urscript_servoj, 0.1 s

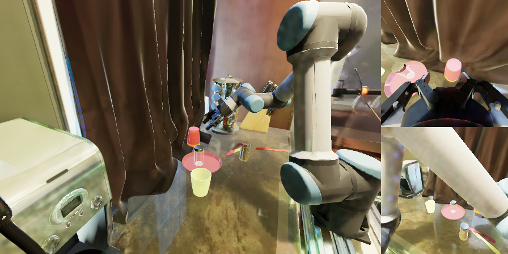R joints -232 -70 115 -141 -42 -82, 580 -229 128, 63 40 -67, 54 -84 0, 85. Camera 213 622 504, 44 -81 -39, -88 -48 1
servoj([-4.0518, -1.2224, 2.0139, -2.4621, -0.7314, -1.4374])
rq_move(0)

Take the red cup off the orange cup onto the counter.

servoj([-4.0646, -1.1688, 1.9756, -2.5219, -0.7433, -1.3772])
